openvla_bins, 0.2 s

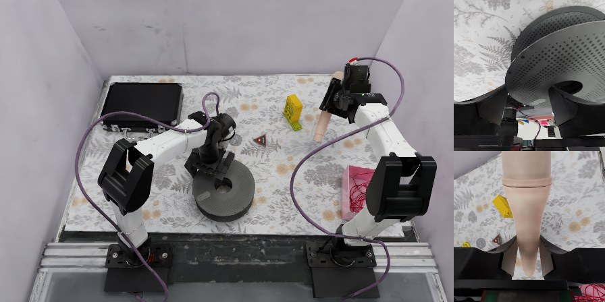R 335 -145 961, 3 -26 97, 94 32 5, 36. L -66 88 944, 1 50 87, 92 34 -21, 76. Camera 943, -2 -51 -86

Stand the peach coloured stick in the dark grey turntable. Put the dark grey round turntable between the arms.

112 141 113 148 120 108 63 141 132 135 128 123 119 153
